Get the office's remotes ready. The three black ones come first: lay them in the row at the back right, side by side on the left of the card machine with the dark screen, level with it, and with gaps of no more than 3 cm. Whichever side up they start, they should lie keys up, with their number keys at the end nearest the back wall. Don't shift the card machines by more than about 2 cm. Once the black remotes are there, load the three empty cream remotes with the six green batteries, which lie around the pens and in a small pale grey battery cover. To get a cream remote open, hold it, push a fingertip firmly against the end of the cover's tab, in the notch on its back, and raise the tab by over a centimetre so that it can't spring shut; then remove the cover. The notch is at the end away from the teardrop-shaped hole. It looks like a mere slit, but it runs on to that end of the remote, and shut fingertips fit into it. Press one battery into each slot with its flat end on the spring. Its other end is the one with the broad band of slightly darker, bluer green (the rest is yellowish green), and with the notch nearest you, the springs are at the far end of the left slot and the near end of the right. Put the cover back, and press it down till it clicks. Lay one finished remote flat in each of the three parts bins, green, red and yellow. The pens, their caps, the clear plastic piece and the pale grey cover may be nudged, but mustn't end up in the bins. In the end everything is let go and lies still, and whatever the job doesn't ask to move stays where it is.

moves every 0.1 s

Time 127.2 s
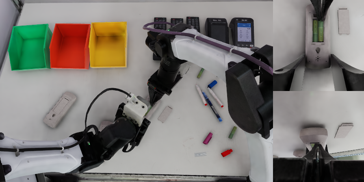C565 R509669317484595475579497438002 L496672304549557566580501440049

R493508489498498497500
R496503494
R500502498
R502503499
R502503499
R502502499
R502502499
R501502499
R501502499
R501502499
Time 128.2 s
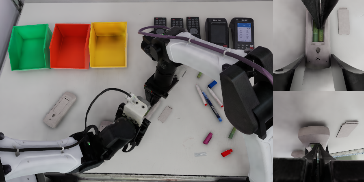C565 R507670315485595473579496439002 L496672304549557566580501440049

R501502499
R501502499
R501502499
R501492500502499500500
R501481501504499502500
R504476510510500502500
R507471519516501503500
R518469515522501500523
R526468509527501499523
R531470497527501498533
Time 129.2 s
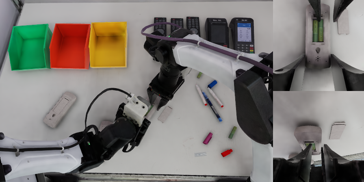C565 R513668315491599486580499439026 L496672304550557566580501439049

R529473492525501498517
R516485496519500500511
R508497501513500501500
R500504508508500502500
R498506509505501502500
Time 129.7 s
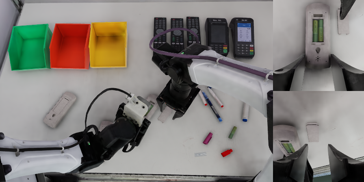C565 R522667309500600499581499441040 L496672304550557566580501439049

R495503509504501503500
R494504507503501503500
R495501505502501503500
R495498505502501504500
R495495505502500504500
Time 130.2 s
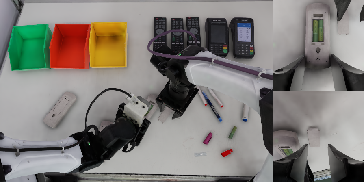C565 R522670310502600499580498441040 L496672304550557566580501439049

R495494505503500505500
R495494505503500505500
R495494505503500505500
R496493504502500505500
R497493503502500504500
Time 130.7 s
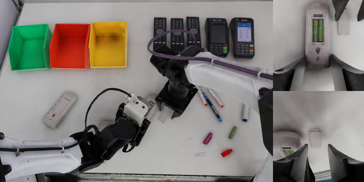C565 R521671311501600501580500441040 L496672304550557566580501439049

R498493502501500504500
R498493501501500503500
R498493501
R499494501
R500497501
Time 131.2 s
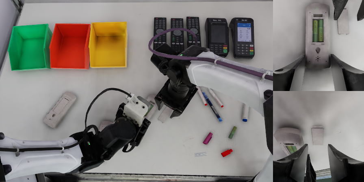C565 R520669311498600502580503441040 L496672304550557566580501439049

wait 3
R500506501
R499512502499500498500
R499516502
R499520502498499497500
R500523500497499497500
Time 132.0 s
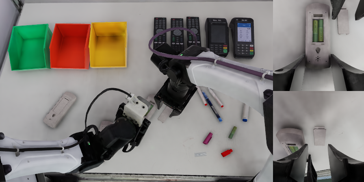C565 R520670312497600502580503441040 L496672304550557566580501439049

R501523499496499496500
R501519498496499497500
R501515498497500497500
R501512499498500498500
R501511499498500498500
R501512499498500498500
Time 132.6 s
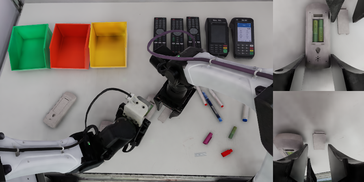C565 R520672312499600501581502441040 L496672304550557566580501439049

R501512499498500498500
R501511499498500498500
R501507499
R500503499
hold
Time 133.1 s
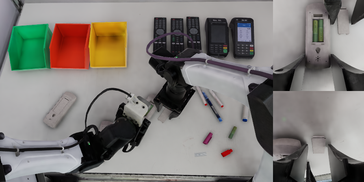C565 R520675311500600499581500441040 L496672304550557566580501439049

hold
R500501499500500499495
R500501499500500499495
R500501499500500499492
R501501500500500499492
R501501500500500499492
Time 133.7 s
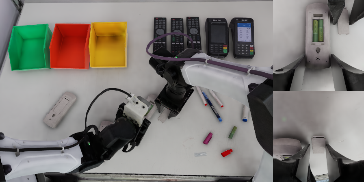C565 R520675311500600499581499441030 L496672304550557566580501439049

R501501501500500499492
R501501501500500499492
R501501501500500499493
R501501501500500499495
R501501501500500499495
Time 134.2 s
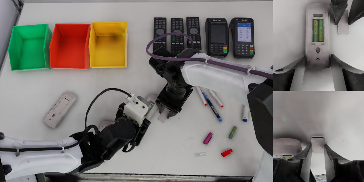C565 R520675311500600499581499441024 L496672304550557566580501439049

R501501501500500499495
R501487500502500501506
R501473499504500503500
R502464499505501505500
R503456499507503506500
R492448500508503507500
R482446502509504507500
R466458505507503505500
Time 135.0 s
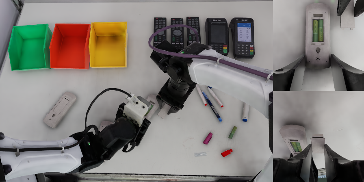C565 R518665312497600505580505440024 L496672304550557566580501439049

R453468508505501504500
R457483506502500502500
R468500503
R487508498497502498500
R495505497497502498500
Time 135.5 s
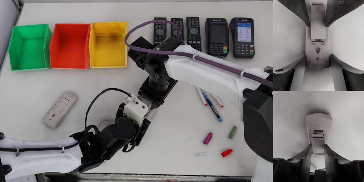C565 R506665315498600506580505441024 L496672304550557566580501439049

R495498498
R494495499500501501500
R494492499
R494490499
R494489499
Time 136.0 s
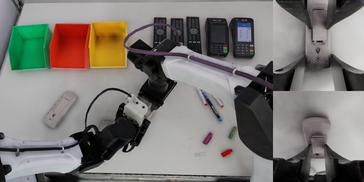C565 R506667315500600504580502440024 L496672304550557566580501439049

R493488499
R494488499
R494488499
R494488499
R495489499
R497490500
R499492500
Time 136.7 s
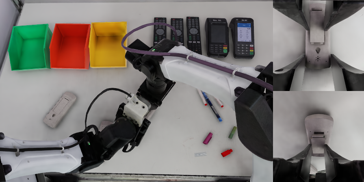C565 R505666315499600504580503440024 L496672304550557566580501439049

R499492500
R499493500
R499494500
R499496500
hold
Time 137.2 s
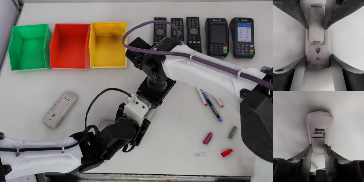C565 R505664315498600506580505440024 L496672304550557566580501439049

hold
R500502500
R501502500
R501502500
R501502500
R501502500
R501502500
R501502500
R501502500
R500506500499500499500
R500509499498501499500
R500512498497501498500
R501515498496501498500
R502516498496501497500
R503517498497501496500
R502516498497501496500
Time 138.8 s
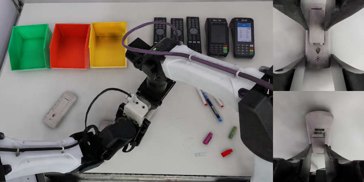C565 R504665315498600504580505440024 L496672304550557566580501439049

R501514499498501497500
R501514498497501498500
R500514496496501498500
R502515496496501497500
R505514496496501496500
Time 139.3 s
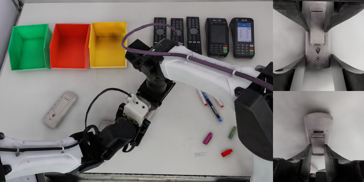C565 R505667314499600503579503439024 L496672304550557566580501439049

R504510498498500497500
R504508499
R503509499
R502509498
R502509498
R502509498
R502509498
R502509498
R503509498
R502508498
R502506498
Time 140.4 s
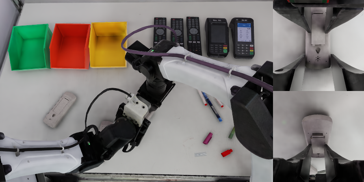C565 R505668314500600502579501439024 L496672304550557566580501439049

R502505498
R502504498
R502504498
R502504498
R502504498
R502503498
R501502499
R502501499
R501501499
R501501499
R501501499
R501501499
R501501499
R501501499
R501501499
R501501499
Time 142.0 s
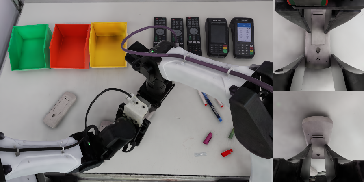C565 R505669314500600502579501439024 L496672304550557566580501439049

R501501499499500499514
R501501499499500499512
R502501499499500499510
R502501499
R502501499
R502501499
R503490500501500501500
R503479500503500502500
R503477501504500503500
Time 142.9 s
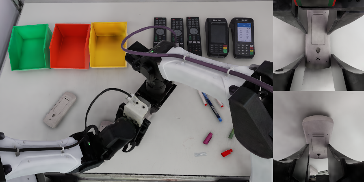C565 R505669314500600502579501439036 L496672304550557566580501439049

R503474501505500503500
R502473504506500504500
R500471506506500504500
R499471507507500505500
R498471507507500505500
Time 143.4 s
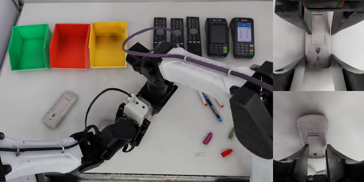C565 R506669313501600500579499439036 L496672304550557566580501439049

R497472507507500505500
R496472508508500506500
R496472509508500506500
R496472509508500506500
R495473509508500506500
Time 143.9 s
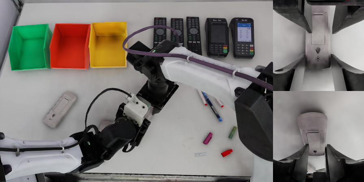C565 R506666313500600502579501439036 L496672304550557566580501439049

R496479507506500504500
R497488506504500503500
R497497504
R498500503
R498501503
R498500502
R498501502
R498501502
R499501502
R499501501
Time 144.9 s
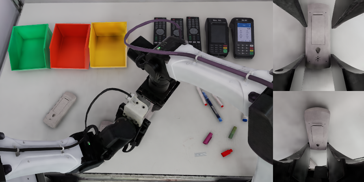C565 R506662314497600506579506439036 L496672304550557566580501439049

hold
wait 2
R511497502498497499500
R522492503497494498500
R538483512497494498500
R549474517498494498500
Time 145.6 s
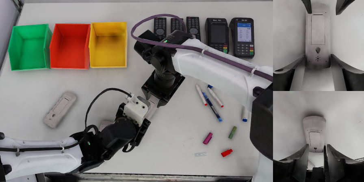C565 R512660318498600505580504440036 L496672304550557566580501439049

R556465524503490499500
R559458528508486501500
R563457519514477500500 L494491496498500503490
R566460508518470497500 L489481493497500506490
R569467492520463494512 L482477491496500508490
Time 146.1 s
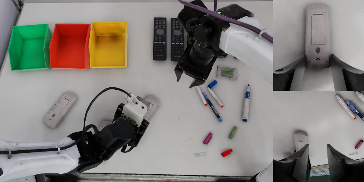C565 R536647327497599516588510454038 L493671302546561564579504439049

R570475483521459492512 L480474492496501508490
R568480483522457492519 L484456496499502502490
R567482485523457492511 L489438500501503497490
R563484488523461493516 L488420512505501490490
R559485490522464494509 L491406525509498483490
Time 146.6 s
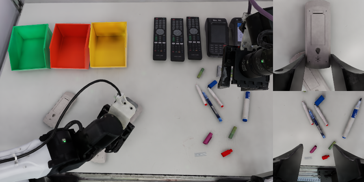C565 R565637318495592539600507495063 L479663297537573557578509438049

R547489493519470496512 L482414538511494481490
R536492496516474497506 L472428544511492483490
R521497499512479498507 L462444548511490485490
R513499500510482499500 L459449550513490487490
R507501502508486500500 L459446554516490487490
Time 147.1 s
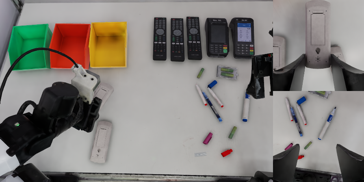C565 R581633314492586551599500515074 L458654308528575560589502455049

R504501502506490501500 L458443559519491488490
R499502503505492502500 L456440563521490490490
R495503504504494502500 L453439567523490492490
R493503504503495503500 L449440568523490495490
R493503504503496503500 L445441569523490498490
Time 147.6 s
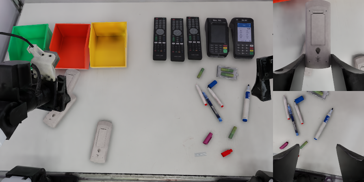C565 R583633314491585552598498520074 L434652321517577562598496478049

R493503503503496503500 L441441571524489500490
R493503503503497503500 L438440572524489502490
R494503503503497503500 L436441572524489503490
R496501503502498502500 L435440572525489505490
R498500503 L443440568525491507490
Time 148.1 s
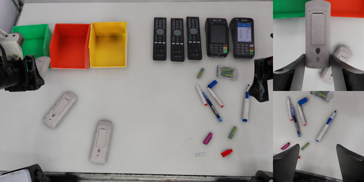C565 R582633314487583554597500523074 L411651334505579561600494499049

L451441562525493508490
L461442556525496508490
L466443552525497508490
L472444548525498509490
L474445545525499509490
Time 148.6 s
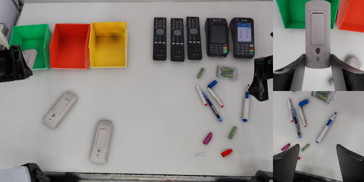C565 R581633315486583555597501524074 L402650340501579561600494507049

L479445543525500509490
L481445542525500509490
L483444541525501509490
L484444541525501509490
L484444541525501509490
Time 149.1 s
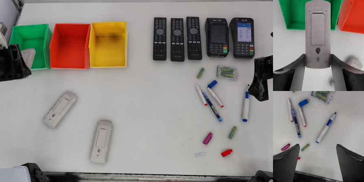C565 R581633315486583555597501524074 L401649341501579562600494507049

L484445540525501509490
L485448538524501509490
L487457531520500508490
L491467523516500507490
L493475517512500505490
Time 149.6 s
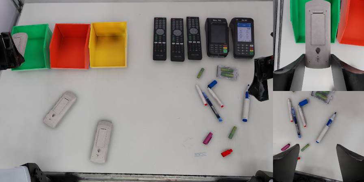C565 R581633315486583555597501524074 L399640348498569572600497506049

L495483513509500504490
L496489510507500503490
L497494507504500502490
L498497504
hold
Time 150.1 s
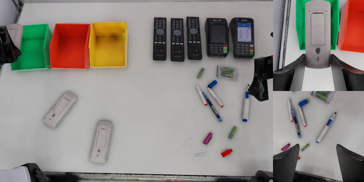C565 R581633315486583555597501524074 L397636351496564577600500506049

hold
L500502499
L500502499
L500502499
L500502499
L500502499
L500502499
L501502499
L501502499
L497507509501499501490
L494513518502499502490
L493525527
L493537532499499502490
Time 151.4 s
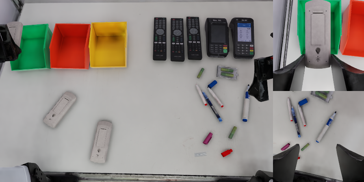C565 R582633315486583554597501523074 L396639355495562578600501506049

L496544531497500501490
L499545530496500501490
L499537526497500501490
L499529523498500501490
L499523519499500501490
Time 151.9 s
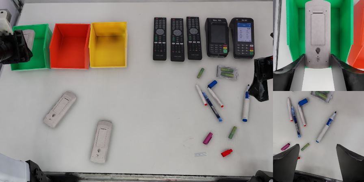C565 R582633315486583554597501523074 L395656363496568573600500505049

L499522515498500501490
L500524512497500500490
L501527509496500500490
L502526508496500499490
L503525507496500500490
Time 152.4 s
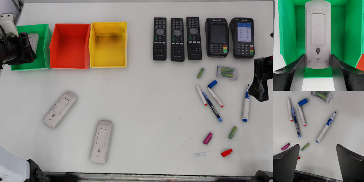C565 R582633315486583554597501523074 L395664366497571570600499505049

L503520506496500500490
L503517506
L503512504
L502509503
L502507503499500500516
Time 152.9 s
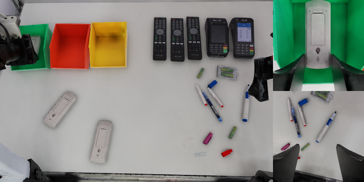C565 R582633315486583554597501523074 L395667367497573569600499505049

L503507503499500500516
L503507502499500500515
L503509500
L504511498497500499500
L503510497497499499500
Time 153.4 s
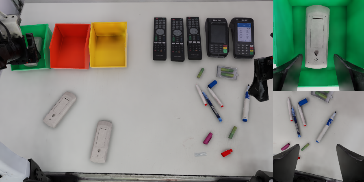C565 R582633315486583554597501523074 L395668368497572569600500504063

L502506497
L501502498
L500501498
L500501498
L501501498
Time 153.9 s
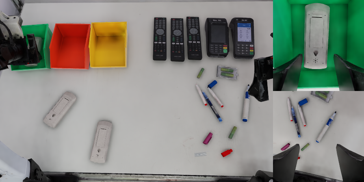C565 R582633315486583554597501523074 L395668368497573568600500505063

L501501498
L501501498
L501501498
L501501498
L501501498
L501501498
L501501498
L501501498
L501501498
L501488498501501501500
L501475497503501501500
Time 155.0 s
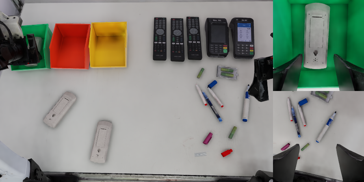C565 R582634315486583554597501523074 L395668368497573568600500505063

L502467496504501502500
L502459496506501502500
L504457488504501502500
L506461478501502500500
L508465459495502499500
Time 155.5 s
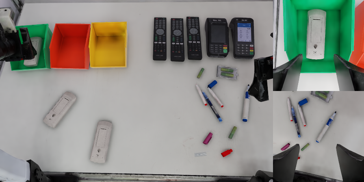C565 R582634315486583554597501523074 L396655364496570571600501505063

L509468443490503498500
L509470431487504498500
L509471426485506498500
L515479424484511499500
L522486424483516499500
